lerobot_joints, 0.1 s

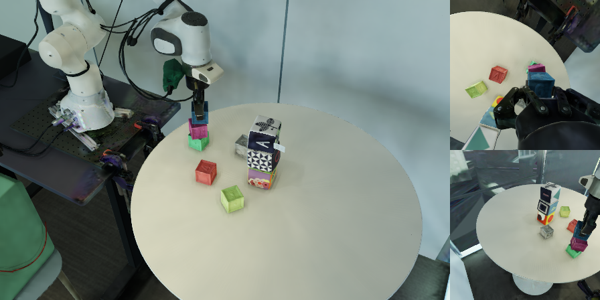R joints 0 -7 8 -149 2 141 -23, 428 73 159, -1 0 -100, -54 84 1, 51. Camera 1067 -875 1115, -35 61 -71, 87 49 -1
{"j1.pos": 0.5, "j2.pos": -7.5, "j3.pos": 8.3, "j4.pos": -148.7, "j5.pos": 2.2, "j6.pos": 140.9, "j7.pos": -23.3, "grip.pos": 58}

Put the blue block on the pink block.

{"j1.pos": 0.5, "j2.pos": -8.2, "j3.pos": 8.7, "j4.pos": -151.8, "j5.pos": 2.4, "j6.pos": 143.8, "j7.pos": -21.6, "grip.pos": 12}
